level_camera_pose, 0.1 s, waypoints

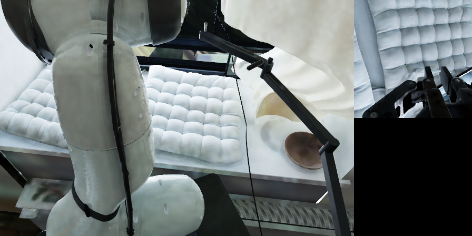R -243 551 758, -48 87 -11, -81 -39 43, 18. Camera 849, 0 77 64, 100 0 0
R439638440452587489419461543018

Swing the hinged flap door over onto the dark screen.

R435641449443582494430455555010
